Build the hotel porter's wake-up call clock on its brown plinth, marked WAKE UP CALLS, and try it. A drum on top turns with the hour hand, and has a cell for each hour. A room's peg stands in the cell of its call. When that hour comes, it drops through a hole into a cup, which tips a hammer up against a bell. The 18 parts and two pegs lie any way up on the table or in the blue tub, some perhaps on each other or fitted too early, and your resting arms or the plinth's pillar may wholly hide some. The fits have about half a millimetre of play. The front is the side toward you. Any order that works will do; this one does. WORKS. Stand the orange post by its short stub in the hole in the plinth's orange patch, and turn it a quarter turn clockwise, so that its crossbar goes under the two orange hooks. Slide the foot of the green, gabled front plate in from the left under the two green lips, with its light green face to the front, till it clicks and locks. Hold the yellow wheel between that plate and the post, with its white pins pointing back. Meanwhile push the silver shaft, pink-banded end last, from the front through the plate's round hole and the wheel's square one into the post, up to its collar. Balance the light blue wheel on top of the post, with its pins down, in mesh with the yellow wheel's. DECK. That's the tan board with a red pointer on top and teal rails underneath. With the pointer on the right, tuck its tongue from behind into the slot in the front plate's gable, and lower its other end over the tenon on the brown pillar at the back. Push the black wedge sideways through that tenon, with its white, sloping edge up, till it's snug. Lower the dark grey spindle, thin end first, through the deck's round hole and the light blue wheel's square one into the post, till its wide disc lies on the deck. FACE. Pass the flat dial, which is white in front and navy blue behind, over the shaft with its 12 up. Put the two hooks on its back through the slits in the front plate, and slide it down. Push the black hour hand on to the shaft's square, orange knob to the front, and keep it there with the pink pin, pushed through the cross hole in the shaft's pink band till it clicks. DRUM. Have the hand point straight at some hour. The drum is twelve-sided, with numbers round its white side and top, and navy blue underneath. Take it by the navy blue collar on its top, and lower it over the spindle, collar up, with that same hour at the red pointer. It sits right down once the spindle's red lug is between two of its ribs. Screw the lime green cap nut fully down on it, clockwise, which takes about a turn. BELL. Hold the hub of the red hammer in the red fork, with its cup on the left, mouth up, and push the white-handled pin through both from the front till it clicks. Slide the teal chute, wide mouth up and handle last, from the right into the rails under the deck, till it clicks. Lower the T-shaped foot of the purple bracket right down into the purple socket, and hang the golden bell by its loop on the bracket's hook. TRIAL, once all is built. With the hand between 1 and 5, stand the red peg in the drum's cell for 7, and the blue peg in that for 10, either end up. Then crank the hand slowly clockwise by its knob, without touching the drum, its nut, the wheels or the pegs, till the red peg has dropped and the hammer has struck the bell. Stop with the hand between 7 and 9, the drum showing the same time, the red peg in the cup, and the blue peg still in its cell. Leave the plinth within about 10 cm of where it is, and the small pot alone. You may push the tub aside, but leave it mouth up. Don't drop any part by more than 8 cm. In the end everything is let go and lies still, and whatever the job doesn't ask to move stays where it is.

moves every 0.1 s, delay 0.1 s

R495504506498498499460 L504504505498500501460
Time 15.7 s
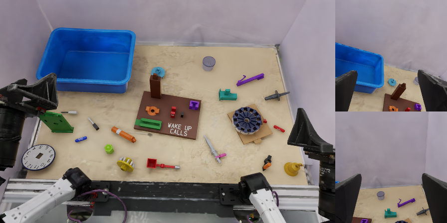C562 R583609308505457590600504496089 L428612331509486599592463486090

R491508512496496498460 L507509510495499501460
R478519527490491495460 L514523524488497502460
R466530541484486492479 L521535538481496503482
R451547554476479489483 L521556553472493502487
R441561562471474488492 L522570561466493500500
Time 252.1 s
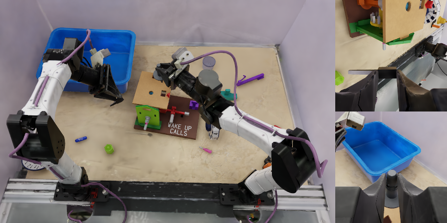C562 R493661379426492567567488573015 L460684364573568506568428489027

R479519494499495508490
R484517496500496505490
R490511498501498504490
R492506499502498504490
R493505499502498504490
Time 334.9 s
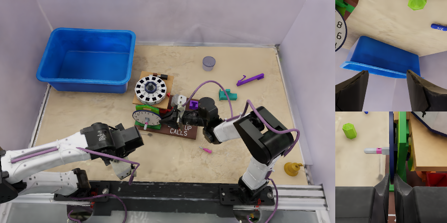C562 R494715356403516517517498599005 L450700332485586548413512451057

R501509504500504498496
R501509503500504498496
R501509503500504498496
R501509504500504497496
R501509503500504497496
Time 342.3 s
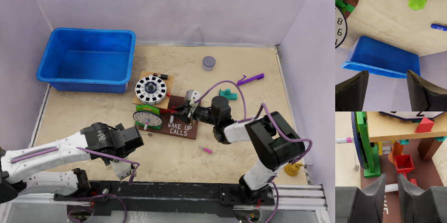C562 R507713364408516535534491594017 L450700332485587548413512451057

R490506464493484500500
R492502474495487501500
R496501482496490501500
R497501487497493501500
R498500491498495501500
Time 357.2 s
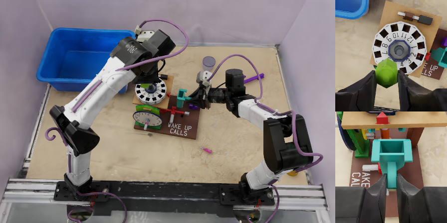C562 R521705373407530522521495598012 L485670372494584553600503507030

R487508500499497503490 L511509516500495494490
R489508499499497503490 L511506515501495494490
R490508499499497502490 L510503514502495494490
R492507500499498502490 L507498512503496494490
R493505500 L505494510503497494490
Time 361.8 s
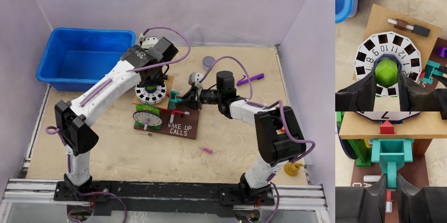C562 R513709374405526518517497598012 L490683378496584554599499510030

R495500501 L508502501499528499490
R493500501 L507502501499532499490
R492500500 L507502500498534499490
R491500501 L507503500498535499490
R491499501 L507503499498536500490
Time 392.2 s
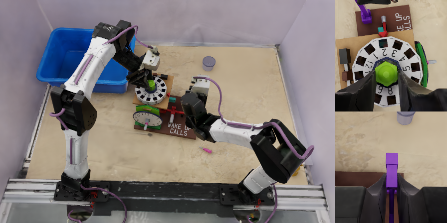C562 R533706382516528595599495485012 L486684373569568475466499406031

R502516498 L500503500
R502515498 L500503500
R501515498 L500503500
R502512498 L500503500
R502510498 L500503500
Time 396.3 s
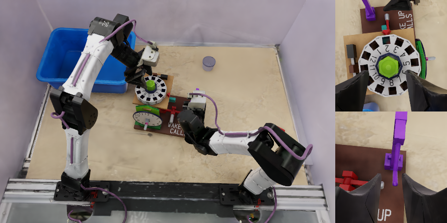C562 R530715370510531595599491492030 L484679375567571479470501405056

R489502469497486493500 L448493498499479515500
R484498472497481492500 L440499492497473519500
R478495475496477492500 L436505491495469521500
R475492485496476495500 L431521489492463523500
R474491492496477498500 L428533490490458525500
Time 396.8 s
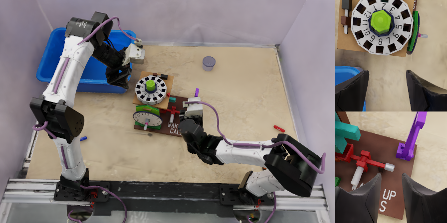C562 R524711361493531595599488511030 L466676371557582494496495400056

R478493504494482502500 L424546485487450525500
R480494513494487504500 L423552483486444525500
R488492520495493505500 L424557479489444525500
R492490520497495504500 L426560477492446525500
R495497515497497502500 L433562475495462528500
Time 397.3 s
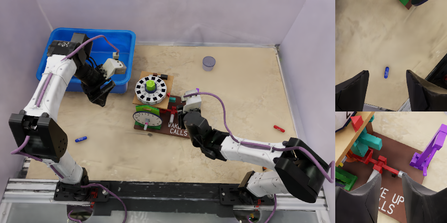C562 R519705364477534591596494526030 L441692361531595501553484417056

R497501511497498501500 L439562475496475530500
R496504507497498500500 L452558479495498531500
R495505504 L462555481493514530500
R495505503 L473545486492524526500
R495504503 L482539489491530522500
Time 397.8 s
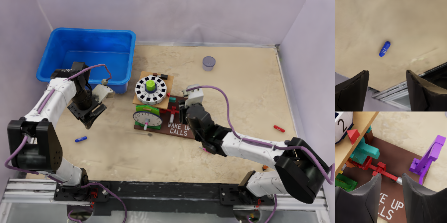C562 R519704367475535591596496528030 L425714348499600494570496429056

R495503503 L489532493491530518500
R495503503 L491530493490527515500
R496503503 L493526493490523513500
R498502502 L494522493491520511500
R500501501 L495518494493515509500
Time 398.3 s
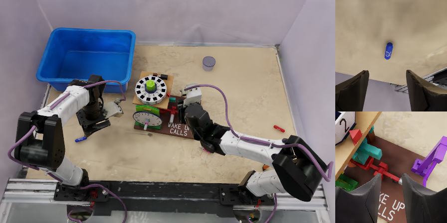C562 R518705367475536590596496529030 L423724345481598489546498411056

L495514493494512507500
L494511494495508506500
L494510495495506505500
L494509495495504505500
L494509494496503505500
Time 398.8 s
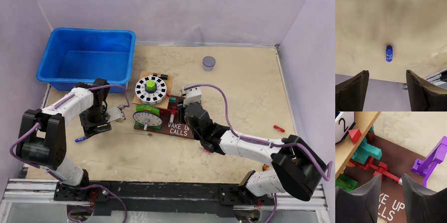C562 R518705368474536590596496529030 L423726344477597489537498407056

L494508494496503505500
L495507495496503504500
L496504497497502503500
L498502499
hold
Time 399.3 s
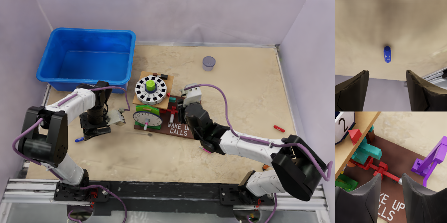C562 R518705368474536590596496529030 L422728343473595485535495406056

hold
hold
hold
R497500505501501501470 L499503499501499499473
R494500510501501501470 L497507499501499499473
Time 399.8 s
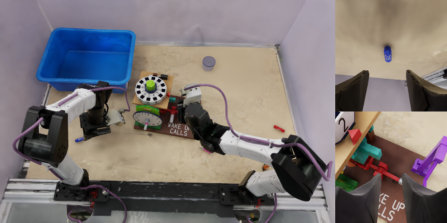C562 R518705368474536590596496529025 L422728343472595485534496406052

R491500514502502502480 L496513499501499499480
R489498517503502502500 L495516500
R489496515503502503500 L495519502
R490495513503501503500 L494521502
R490494509503501503500 L494518503
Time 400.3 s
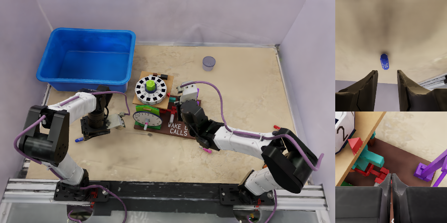C562 R516707371476537590596496528000 L421732342472595485533495406029

R490494506503500502500 L494514504
R489494504 L495509505
R490494503 L496507504
R491495503 L496505503
R490496502 L496505501
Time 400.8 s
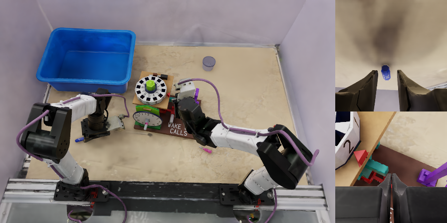C562 R513706374476536590596497527000 L420737342473595486533496406029

R492497501 L496503501
R493496500 L496503500
R495496500 L496501501
R495496499 L496501500
R495497499 L496501500
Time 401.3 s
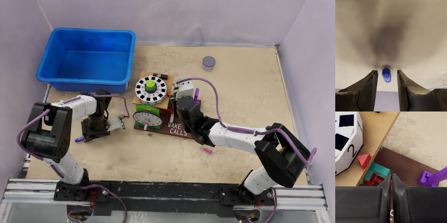C562 R512706375476535590596496527000 L420738342473595487533496406029

R495497499 L496501500
R496498499 L497501500
R496498500
R496497500
R496497500
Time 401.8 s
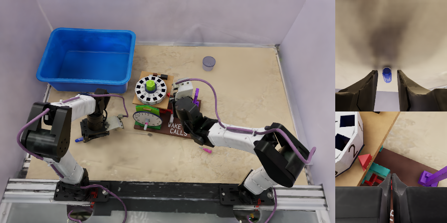C562 R512706375477535591597496526000 L419739342473595486534496406029

R496497500
R496497500
R497497500
R497497500
R497497500
R497497500
R497498500
R498498500
R498498500
R498498500
R498498500
R498498500
R498498500
R498498500
R498499500
R498499500
R498499500
R500498496 L500500500500500500471
R502498492499500501500 L500500500500500500471
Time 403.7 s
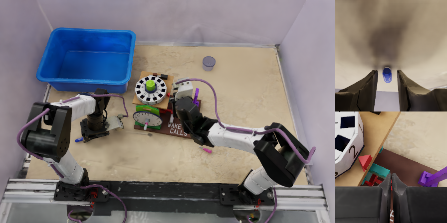C562 R512706375477534591597496525000 L419739342473595486534496406024

R504497488499500500500 L500500500500500500482
R506496484499499499500 L500500500500500500488
R510492484500497497500 L500500500500500500488
R515492486501496494500 L500500500500500500488
R522494488501496490500 L500499499
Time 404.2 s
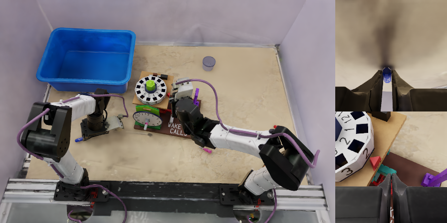C562 R509700372472530591596499529000 L419739342473595486534496406013

R531499491501498485500 L500499498
R537501492500498484500 L501492498499499500490
R541502493499499484500 L501486497
R548504493496501487500 L504479501504491494490
R552506494494502489500 L506473507510483489490
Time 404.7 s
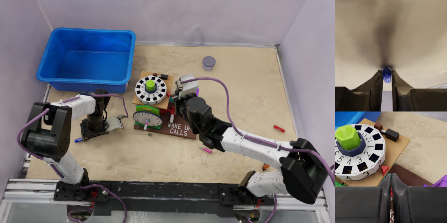C562 R510686370463520590592497539000 L419738341473595484534494406013

R561512492490504493500 L511468517518474482490
R568517490486505496500 L517467522522469477490
R577532486480507498500 L526467526525469469490
R581544482474509501500 L532466530528470462490
R582564475468511501500 L540461536533476456490
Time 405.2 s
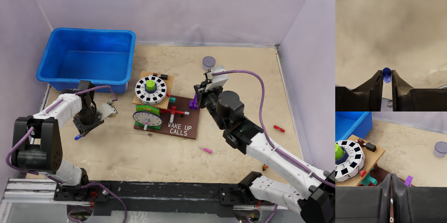C562 R530673369464515592593504536000 L421730345495600498560501420013

R580578470463511500500 L545457541538481452490
R580591461459513499500 L549457537538493452490
R580598454457515499500 L551457532537502454490
R580600445457518499500 L548457529536510460490
R577597439457519499500 L545456526535514465490
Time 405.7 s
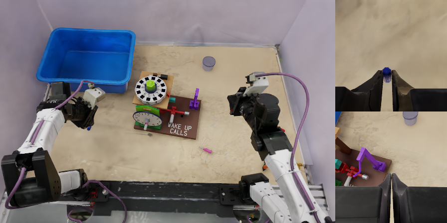C562 R561684363479534592597517516000 L431718354538585537575495434013

R572589435460521497500 L539457521532516471490
R567581432463521495500 L534458517530517476490
R558574430465520494500 L528461513526516481490
R552570430466520494500 L524465510523515484490
R543562432468519494500 L519471507519512488490
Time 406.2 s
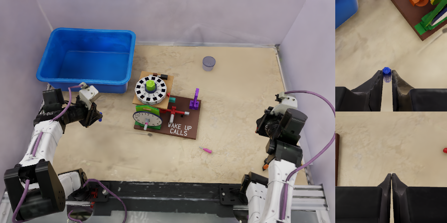C562 R590701347508557582597513482000 L439711358563559550566494425013

R536556433470518495500 L516477505515510491490
R528551436473518497500 L513481503512508494490
R523549438475519500500 L510482503510507495490
R514548443476518503500 L509483502509506496490
R507546448478518506500 L508485501508505496490
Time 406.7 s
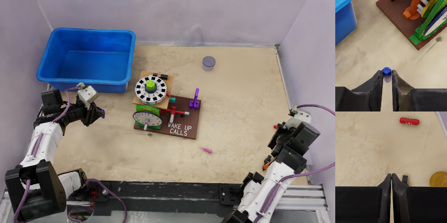C562 R605709332530567568591501459000 L442708358569550551561495421013

R500542455480515508500 L508485502508505497490
R497539459482513508500 L507487501507504497490
R494535464484510508500 L505491501505503498490
R492532467485508508500 L504496500502502498490
R491531470486507508500 L502500499
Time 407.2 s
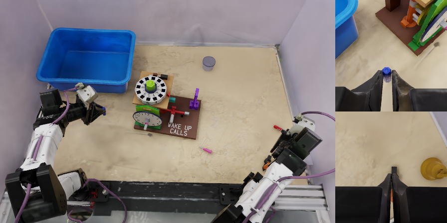C562 R608713327536571560587498450000 L443704359573545552558500419013

R491530471486507508500
R490530471486506508500 L500502499
R490530471486506508500 L499502500
R490528473487505508500
R491520479489503506500
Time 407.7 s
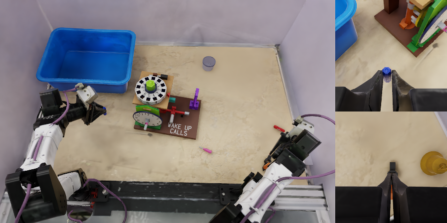C562 R608716325536574557585499448000 L443704359574544552557500418013

R492512487493501504500
R494506493496500503500
R496503496498500502500
R498501499
hold
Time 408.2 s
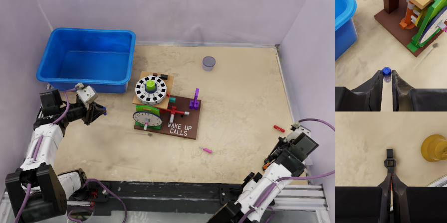C562 R606721319534580549583498445000 L443704359574544552557500418013

R500499502
R500499502
R501499502
hold
hold
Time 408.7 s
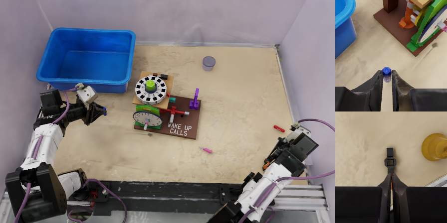C562 R605721319534581549583498445000 L444705359574544551557499418013

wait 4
R501504505499498500540
R501510509499496501540
R501519509499496501540
R501526507499497501509
R502527505501499499505
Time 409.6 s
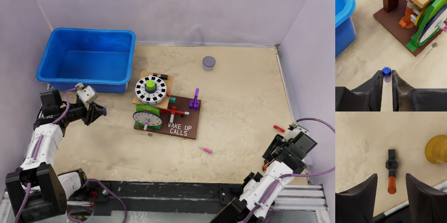C562 R605724320531582548585499447041 L443705359574544551557499418013

R504525506502499498500
R505520506503499497500
R505516507503499497500
R505509507503500497500
R504505507503500497500
